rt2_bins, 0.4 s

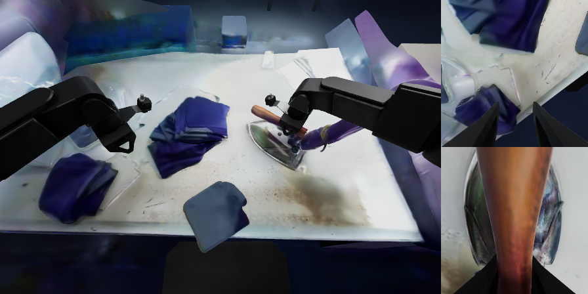R 604 -207 84, 0 -1 -100, 81 -58 0, 28. L 482 275 194, 0 0 -100, -77 -64 0, 39. Base. Camera 218 25 636, 50 0 -87, 0 -100 0

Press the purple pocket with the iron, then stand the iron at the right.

0 113 125 131 122 138 128 255 128 128 128 128 128 128 153 128 128 128
